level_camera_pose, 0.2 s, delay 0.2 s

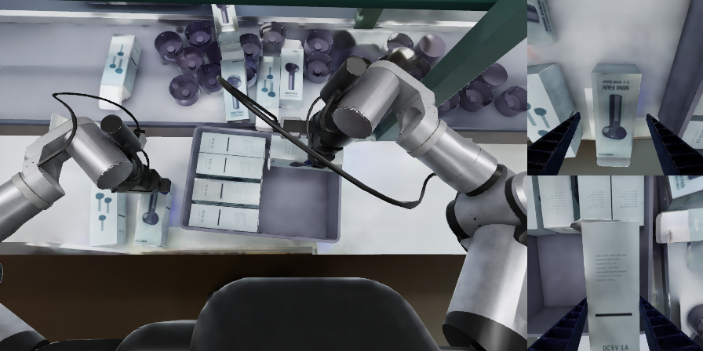R 130 712 250, -26 96 2, 9 1 100, 61. L -276 782 158, 0 100 0, 100 0 -4, 85. Camera 884, 3 97 25, 100 -3 0
R532678313474596502509501600061 L431695290500600500600500496085

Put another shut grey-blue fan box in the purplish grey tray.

R532689313473596502509500600058 L431705290500600500600500495081
